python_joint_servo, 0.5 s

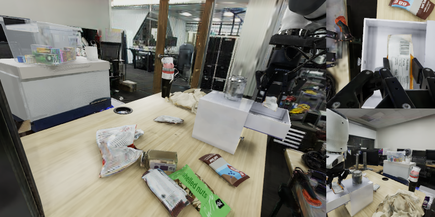R joints -17 -20 -31 -154 8 123 44, 263 -205 193, 3 35 -94, 100 -7 0, 37. Camera 367 389 334, 38 -84 -39, -88 -45 10
arm.servo_j([-0.302, -0.351, -0.541, -2.690, 0.132, 2.144, 0.773])
arm.gripper.move(0.037)

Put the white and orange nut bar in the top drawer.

arm.servo_j([-0.326, -0.417, -0.514, -2.744, 0.131, 2.138, 0.852])
arm.gripper.move(0.000)
